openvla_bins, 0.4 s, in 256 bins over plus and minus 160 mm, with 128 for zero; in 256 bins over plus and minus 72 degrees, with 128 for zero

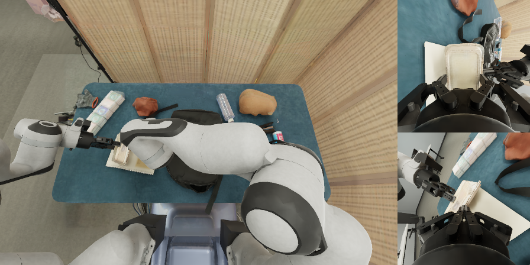R -312 61 745, -77 20 60, 57 -20 80, 1. L -401 66 773, 74 25 62, 67 -23 -71, 85. Camera 835, 1 -36 -93

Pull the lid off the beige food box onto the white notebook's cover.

123 129 130 127 127 129 0 128 128 128 128 128 128 255
